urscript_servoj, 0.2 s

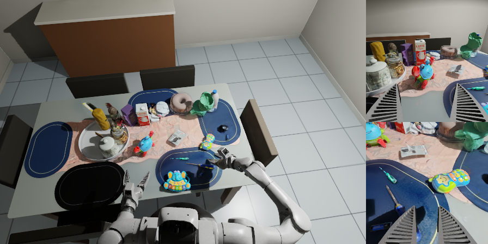R joints -44 -72 -18 -123 60 -49 11, 507 -191 69, 47 45 -76, 69 -73 0, 46. L joints 128 -3 -9 -162 -5 16 -5, 341 262 191, 93 0 -36, 0 -100 -1, 119. Camera -91 -25 1380, 56 3 -83, 4 -100 -1
servoj([-0.7746, -1.2570, -0.3187, -2.1427, 1.0416, -0.8481, 0.1963]) # right
rq_move(156) # right
servoj([2.2263, -0.0522, -0.1499, -2.8335, -0.0890, 0.2769, -0.0887]) # left
rq_move(2) # left

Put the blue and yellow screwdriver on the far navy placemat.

servoj([-0.7102, -1.2987, -0.4061, -2.0864, 0.8801, -0.7464, 0.4560]) # right
rq_move(148) # right
